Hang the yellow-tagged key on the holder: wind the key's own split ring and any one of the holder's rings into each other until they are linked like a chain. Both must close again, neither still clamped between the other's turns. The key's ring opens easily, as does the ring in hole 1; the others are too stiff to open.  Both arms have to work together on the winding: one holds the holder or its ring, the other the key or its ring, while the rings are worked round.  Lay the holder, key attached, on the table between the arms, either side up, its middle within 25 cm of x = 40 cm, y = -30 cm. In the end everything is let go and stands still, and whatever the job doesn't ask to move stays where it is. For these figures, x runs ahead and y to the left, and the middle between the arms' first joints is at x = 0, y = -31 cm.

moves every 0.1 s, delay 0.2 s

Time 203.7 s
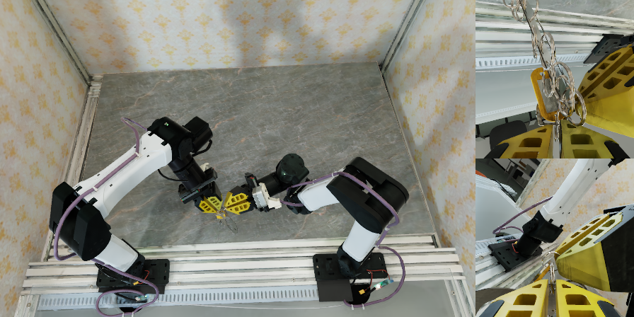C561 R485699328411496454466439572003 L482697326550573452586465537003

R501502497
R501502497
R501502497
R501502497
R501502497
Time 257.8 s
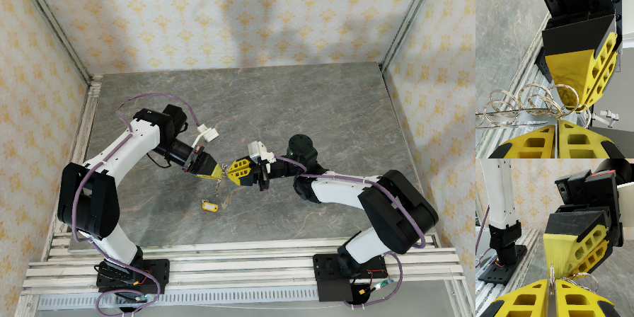C561 R487692348401501487487502599003 L484694347586536463524409466000

hold
hold
hold
hold
hold
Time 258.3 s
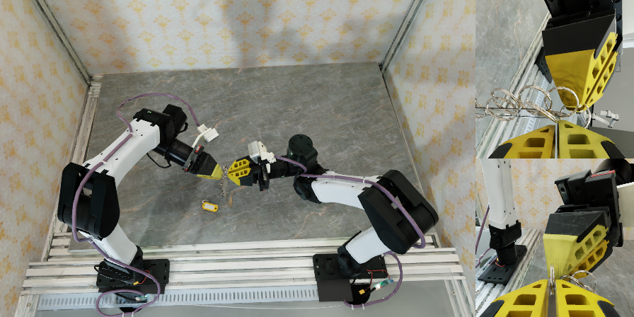C561 R487692348401501487487502599003 L484694347586536463524409466000

hold
hold
hold
hold
hold
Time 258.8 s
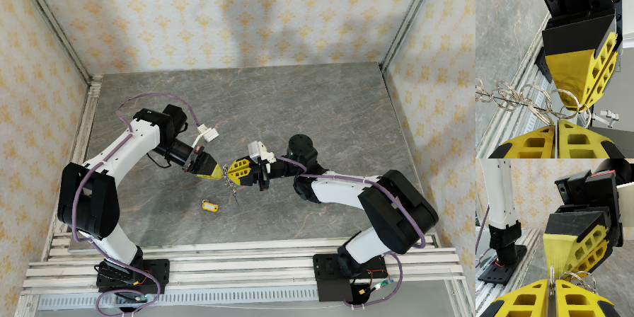C561 R487692348401501487487502599003 L484694347586536463524409466000

hold
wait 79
L497499501
L494497502
R506501501 L488495505500500500520
R512500502 L483495507499500500520
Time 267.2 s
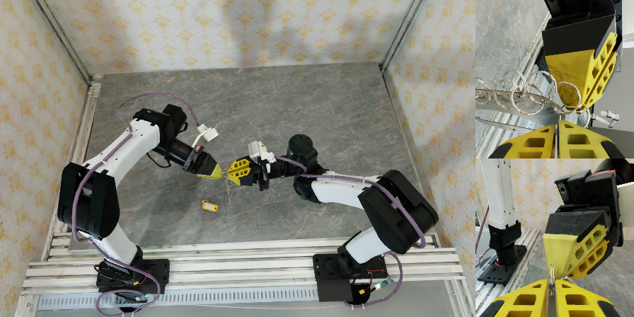C561 R487692348401501487487502599003 L484693348586536464524409466000

R519500501 L481505505500503508512
R524501498 L481514500500507516500
R529501493499496500498 L482521495502510523500
R532499488500494501498 L481527494503511527500
R534498487500492501498 L480532492504510529500
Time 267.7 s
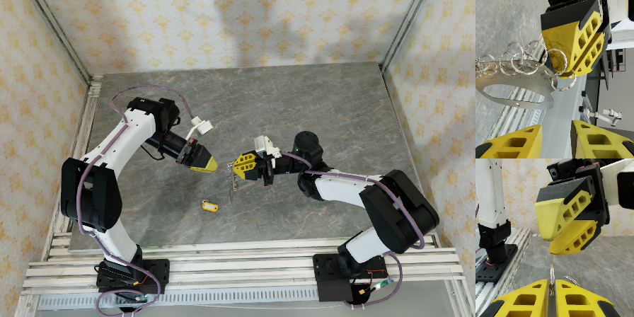C561 R494693354400502494494503600003 L479692352581546463532413462019

R534497486500492501498 L480534492505509531500
R533497484500491501498 L480536492505508532500
R532497483501491501498 L480536495507506532500
R530497483501491501498 L479537497509504531500
R528498483501491500498 L480537500512503531500
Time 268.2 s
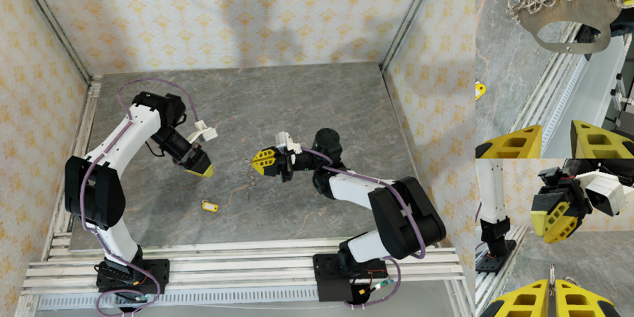C561 R507692357400501495495503600003 L475701349559570460552429452019

R525498482501491500498 L480539500515502530500
R522499481500491500498 L479539499517501529500
R514501482499491500498 L479538501520499527500
R508503482498491500498 L480537504523498526500
R504503482498492500498 L482537506524497524500
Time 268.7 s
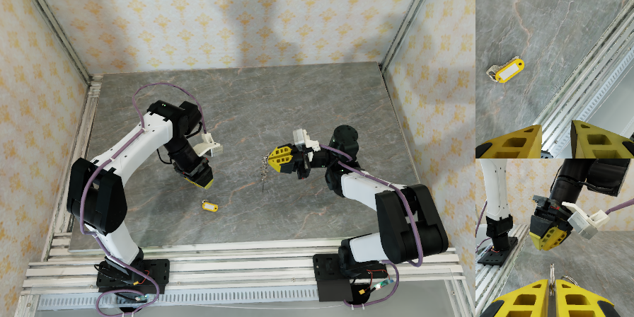C561 R515691357400500494494501600003 L471712346535587466566451443019

R503503484498493500498 L484534509523496521500
R503503485498494500498 L486529512521495517500
R503503486498495500498 L488523513520495514500
R502502488499495500498 L489518512518496512500
R502499492500497500498 L490515511516496510500
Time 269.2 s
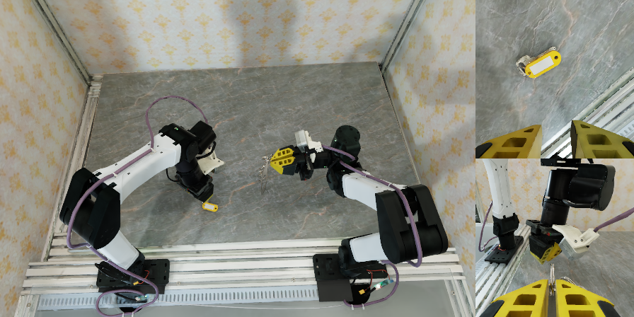C561 R515692355401500490490502599003 L468724344514597482575478438019

R501497495 L490513511515497508500
R501498498 L490512509514497508500
L491511508514497507500
R500502501 L492510508513497507500
R499502501 L492508508512498506500
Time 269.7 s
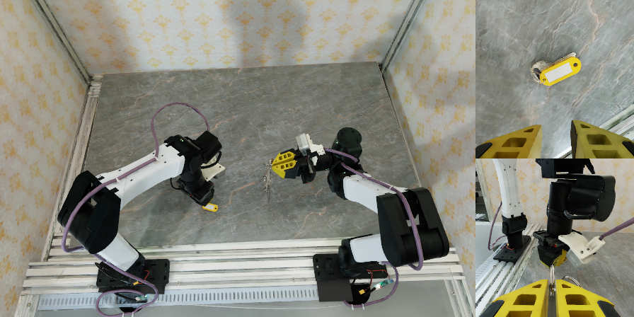C561 R516691352401500487487501599003 L467729344507599493577490437019

R499502501 L492505509510498505500
R500502501 L492503509509498504500
R500502501 L492502508508498504500
L492502507508499504500
L491502506507499504500
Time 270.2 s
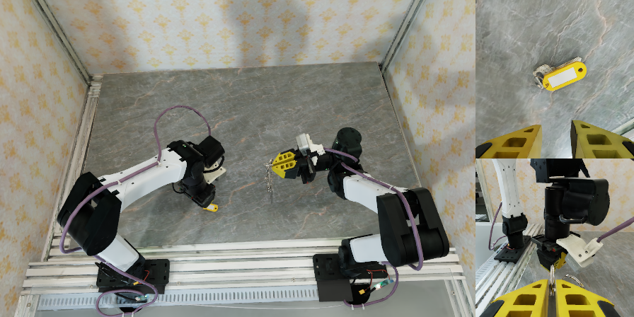C561 R516691352401500487487503599003 L467730345505600496578493438019

L493501505506499503500
L495501505504499503500
L497501504503500502500
L499501502
hold
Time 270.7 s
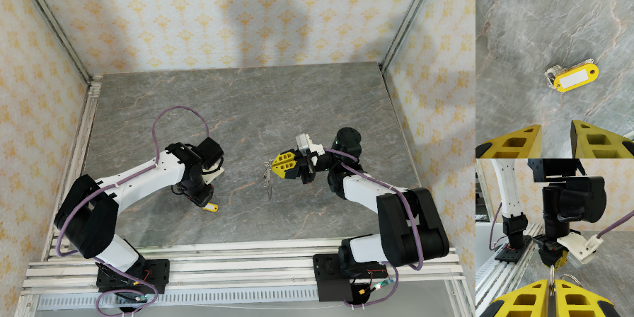C561 R516691352401500487487503599003 L465731346502600502579499438019

hold
hold
hold
hold
hold
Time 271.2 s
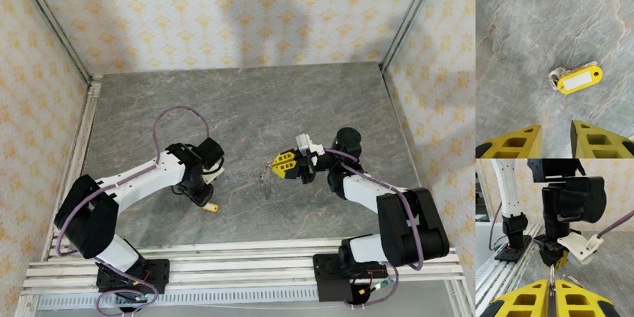C561 R516691352401500487487503599003 L465731347502600503579500438019

hold
hold
hold
hold
hold
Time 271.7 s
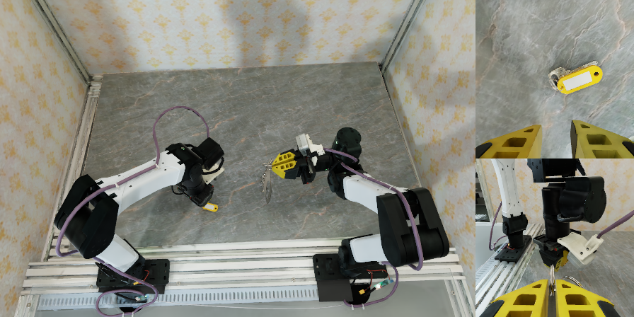C561 R516691352401500487487503599003 L465731347502600503579500438019

hold
hold
hold
hold
hold
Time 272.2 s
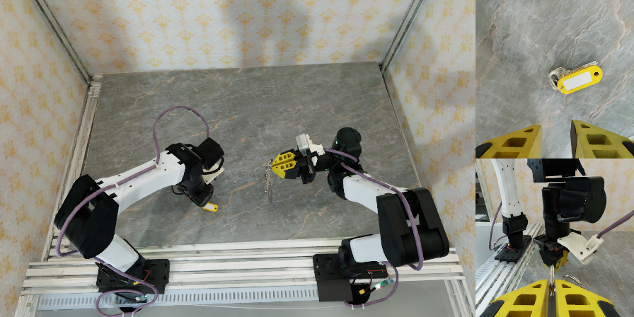C561 R516691352401500487487503599003 L465731347502600503579500438019

hold
hold
hold
hold
hold
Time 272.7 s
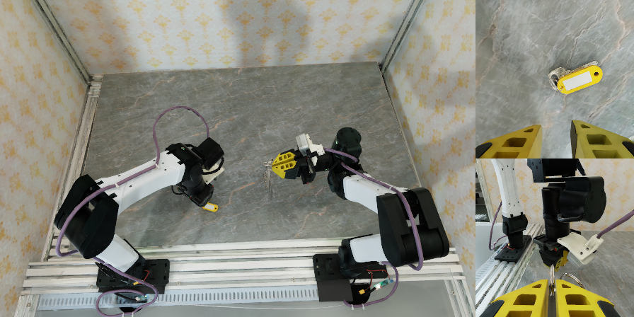C561 R516691352401500487487503599003 L465731347502600503579500438019

hold
hold
hold
hold
hold
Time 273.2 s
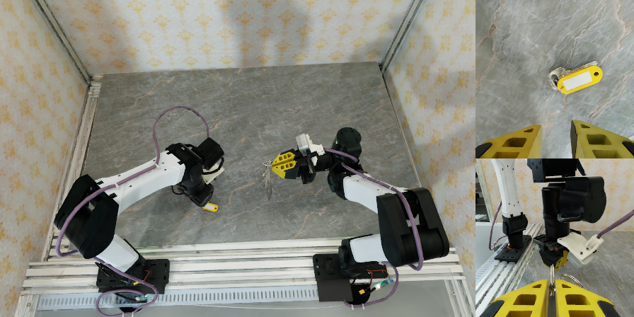C561 R516691352401500487487503599003 L465731347502600503579500438019

hold
hold
hold
hold
hold
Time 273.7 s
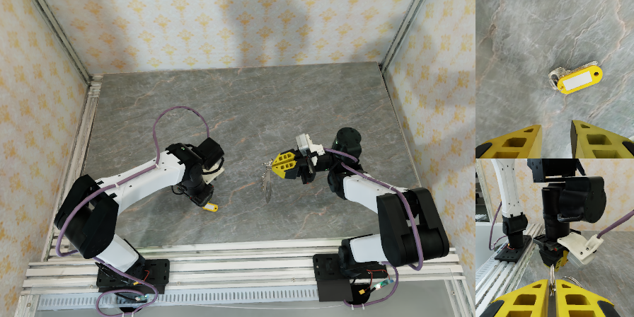C561 R516691352401500487487503599003 L465731347502600503579500438019

hold
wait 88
L500501500501493499495
L501502501503487498495
L501504501504481497500
L503503503506478495500
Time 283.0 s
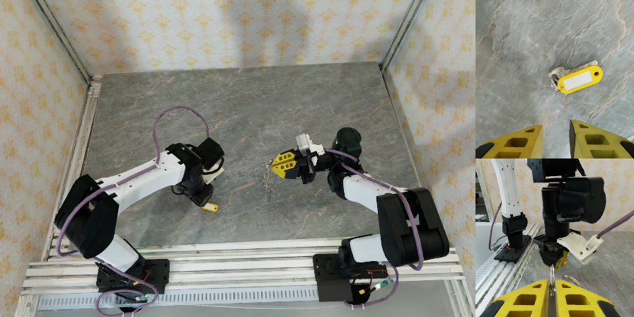C561 R516691352401500487487502599003 L465731346501600502581500441015

L505501506509476494500
L506498509511475493500
L507496510512474493500
L507496511512474493500
L506496511512474493500
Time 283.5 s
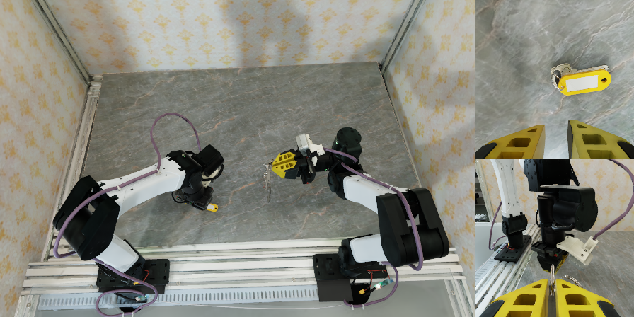C561 R516691352401500487487502599003 L465735344501600505593501463015

L505496511512474493500
L505496511512473492500
L506496512512473492500
L505496512512473492500
L506495512512473493500
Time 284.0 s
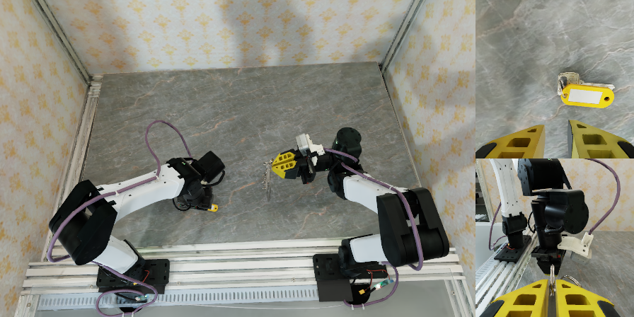C561 R516691352401500487487502599003 L465737344500599513600500494015

L505495512512474493500
L505495512512474493500
L503494511511480494500
L503493510509486494500
L503492510508492495500
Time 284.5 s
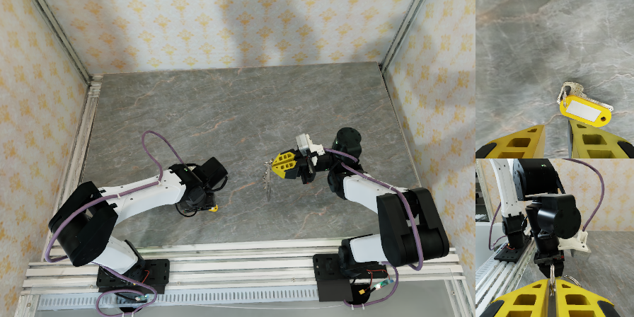C561 R516691352401500487487502599003 L465739345498598519598498518015

L504491509507495495500
L503491509507496496500
L503491509507497496500
L503493507506498497500
L502496505503499498500
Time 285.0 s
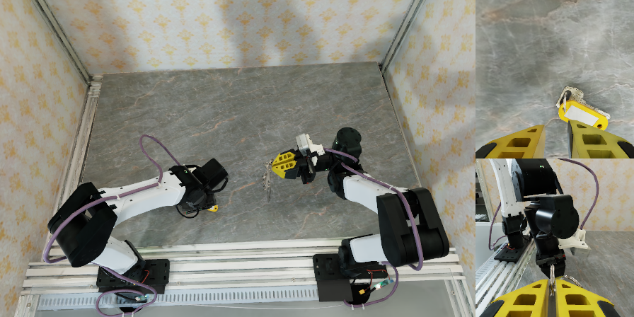C561 R516691352401500487487502599003 L466737346499597523597495525015

L501499502
hold
hold
hold
hold
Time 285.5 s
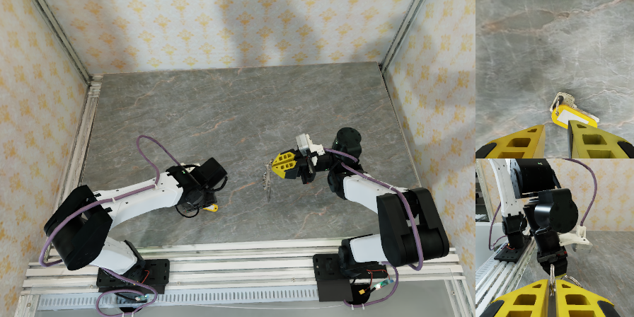C561 R516691352401500487487502599003 L466736347501597526596492525015

hold
hold
hold
hold
hold
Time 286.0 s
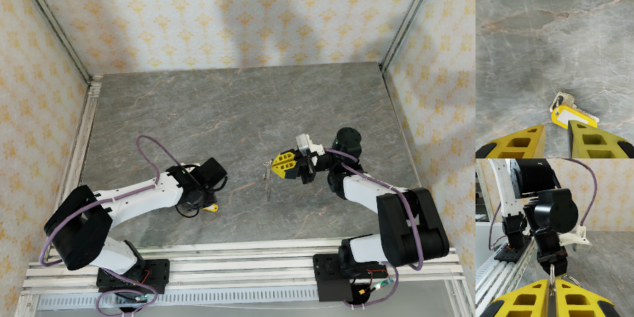C561 R516691352401500487487502599003 L466736347501597526596492525015

hold
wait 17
L501503501
L501506503
L501508504
L501508503
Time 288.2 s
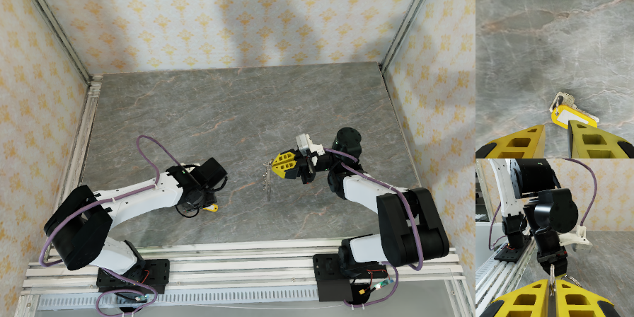C561 R516691352401500487487502599003 L466737347501597526596492525015

L501509503
L500510503
L500511503
L499512503
L499511503
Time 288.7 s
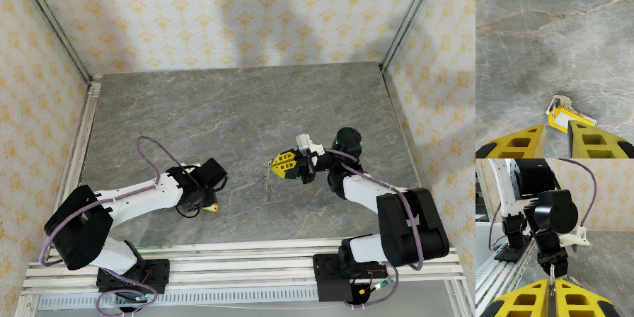C561 R516691352401500487487502599003 L467737348502596527596491525015

L499509502
L499508502
L499507502
L499507502
L499506501
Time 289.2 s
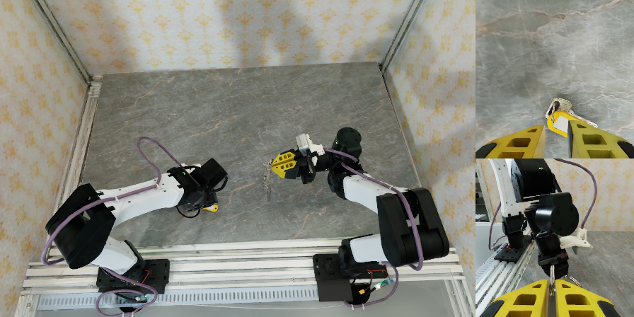C561 R516691352401500487487502599003 L467738348502596527596491525015

L500503501
L500501500
hold
hold
hold
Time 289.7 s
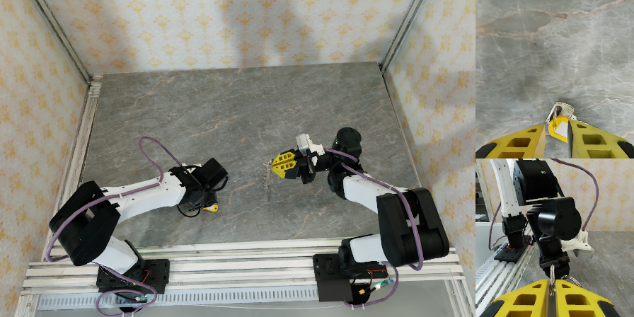C561 R516691352401500487487502599003 L467740349501597526597492525015

L499502500
L499503501
L499505501
L499505501
L500505502
L500504502
L500503502
hold
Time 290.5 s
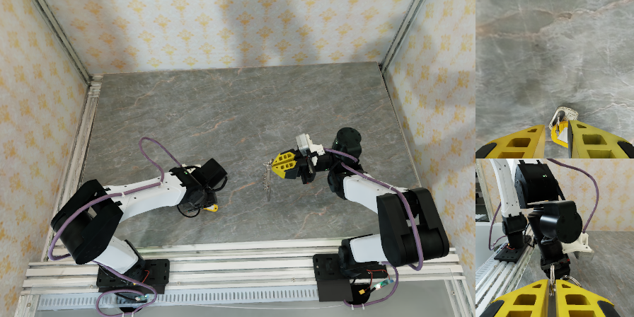C561 R516691352401500487487502599003 L466742349501597525597493525015

hold
hold
hold
L500500500500500500495
L500500499500500500495
L500500499500500500495
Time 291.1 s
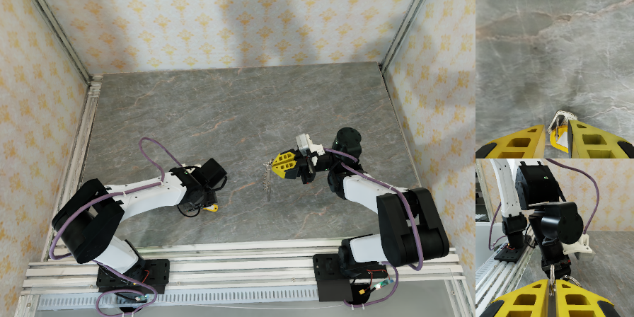C561 R516691352401500487487502599003 L466742350501597526597492525013

L500500500500500500495
L500500500500500500495
hold
hold
hold
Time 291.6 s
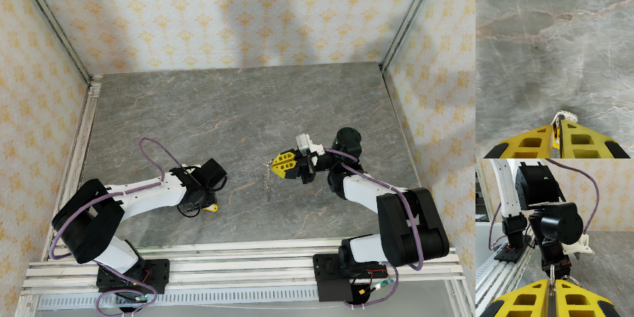C561 R516691352401500487487502599003 L466742349501597526597492525003

hold
L501499500500500500508
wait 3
L501494500500500500505
L501489500
L501483501
L502478501
L502474502
L502472501
L501476500
L500482500
L500486499
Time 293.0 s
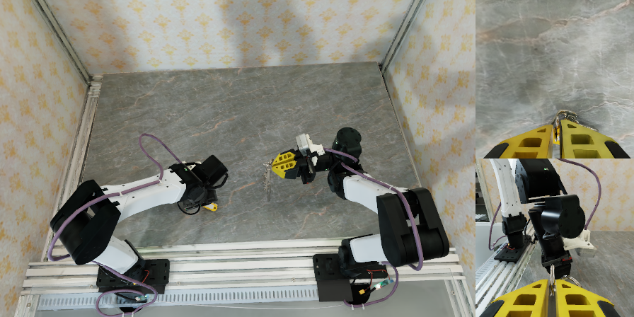C561 R516691352401500487487502599003 L467738350501597525597493525003

L501488500
L502487501
L502487502
L502488502
L502492501
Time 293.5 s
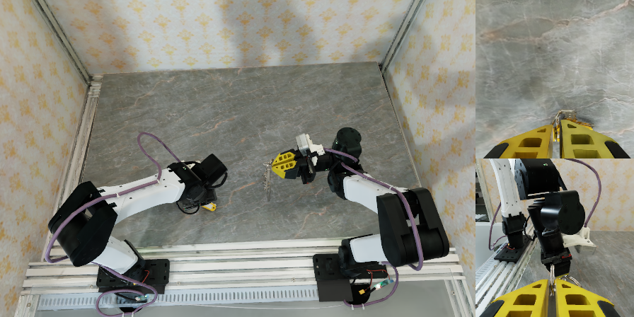C561 R516691352401500487487502599003 L466735350501597525597493525003

L500497500
hold
hold
hold
hold
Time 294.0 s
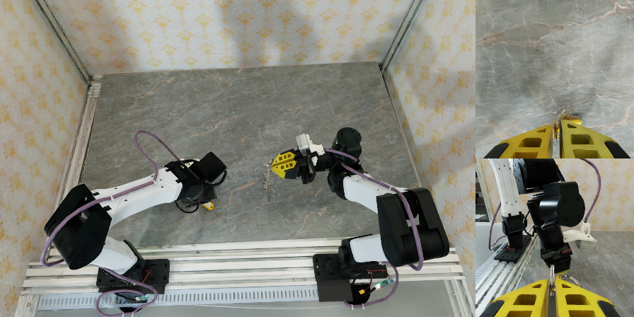C561 R516691352401500487487502599003 L466734350501597526597492525003

R494501496503498500498 L501490500
R489503491506496501498 L501480500
R486504489508495501498 L500469493494501498500
R485505487510495502498 L498463484488502496500
R489506491508497501498 L495472481486502497500
R488507491508497502498 L492475474482503496500
